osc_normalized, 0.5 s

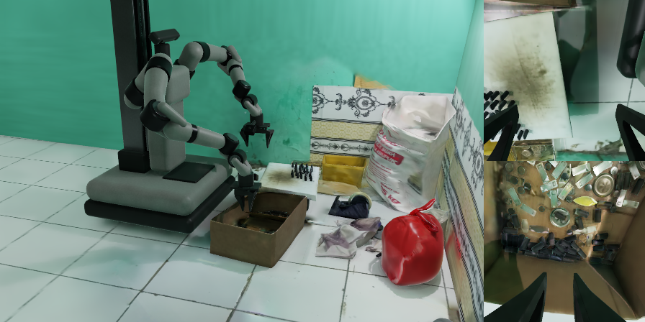R 397 -190 168, 5 -4 -100, 100 7 4, 23. L 318 184 286, 4 1 -100, -100 1 -4, 89. Camera 898 -1663 918, -31 89 -34, 94 33 0

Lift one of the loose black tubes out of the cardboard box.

[0.276, 0.007, -0.335, -0.021, -0.037, 0.074, 0.48, 0.000, 0.000, 0.000, 0.000, 0.000, 0.000, -0.98]
